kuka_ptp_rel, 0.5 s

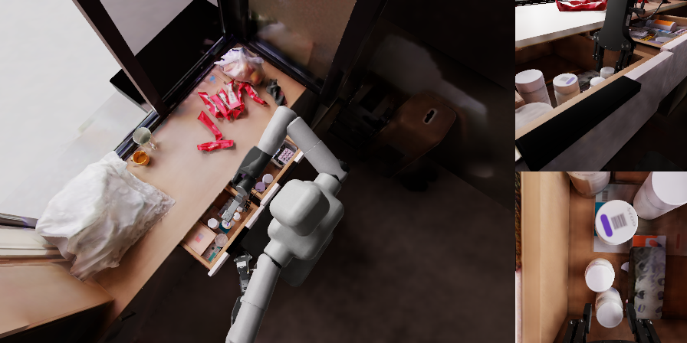R joints 102 11 -116 -109 98 49 -3, 265 87 111, -1 25 -97, 100 3 0, 42. L joints -55 108 146 -121 -20 -43 14, 133 241 75, 65 -59 -47, -67 -74 0, 0. Camera 62 206 1534, 17 -22 -96, -79 -61 0

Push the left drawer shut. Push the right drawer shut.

R: PTP_REL {A1 6.93, A2 18.31, A3 4.50, A4 -11.42, A5 -5.55, A6 -4.40, A7 10.64}
R: GRIP(0.0)
